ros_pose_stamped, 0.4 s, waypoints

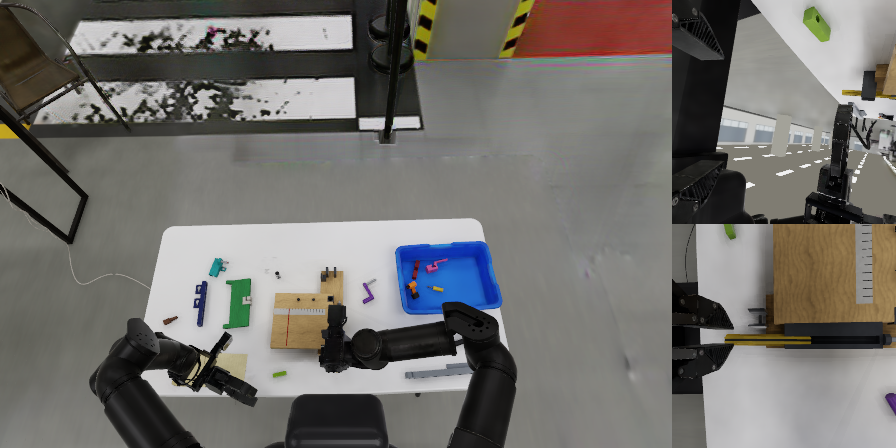R 282 1 71, -1 0 -100, -3 -100 0, 17. L 179 208 116, -39 -91 -13, 9 -18 98, 104. Camera 55 -30 1339, 49 2 -87, 1 -100 -2
right_pose: {position: {x: 0.2824, y: 0.0009, z: 0.0707}, orientation: {x: 1.000, y: -0.015, z: -0.003, w: 0.002}}
right_gripper: {position: 0.0168}
left_pose: {position: {x: 0.1785, y: 0.2079, z: 0.1158}, orientation: {x: 0.746, y: -0.093, z: -0.183, w: 0.634}}
left_gripper: {position: 0.1042}

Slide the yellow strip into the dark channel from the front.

right_pose: {position: {x: 0.2522, y: -0.0065, z: 0.0517}, orientation: {x: 0.993, y: -0.011, z: 0.028, w: -0.116}}
right_gripper: {position: 0.0000}
left_pose: {position: {x: 0.1784, y: 0.2078, z: 0.1159}, orientation: {x: 0.746, y: -0.093, z: -0.182, w: 0.634}}
